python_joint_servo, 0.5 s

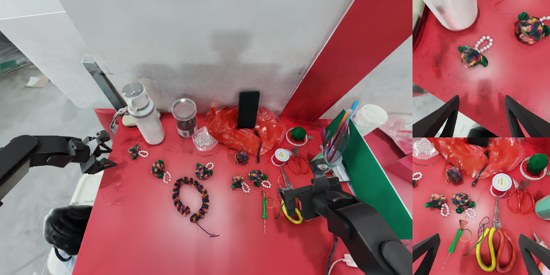R joints 26 32 16 -120 -21 -13 46, 360 -230 148, 59 16 -79, 26 -97 0, 99. L joints 15 -48 -28 65 19 -54 -20, 481 363 71, 25 -43 -87, -87 -50 -1, 58. Torso joints 20. Base. Camera 223 20 662, 50 1 -87, 1 -100 -1
right.servo_j([0.461, 0.560, 0.276, -2.099, -0.368, -0.227, 0.807])
right.gripper.move(0.099)
left.servo_j([0.259, -0.830, -0.488, 1.138, 0.327, -0.949, -0.344])
left.gripper.move(0.058)
torso.move(0.020)
base.move(0.000, 0.000, 0.000)

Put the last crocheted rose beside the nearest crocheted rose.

right.gripper.move(0.100)
left.servo_j([0.266, -0.819, -0.495, 1.123, 0.315, -0.947, -0.336])
left.gripper.move(0.059)
base.move(0.000, 0.000, -0.001)
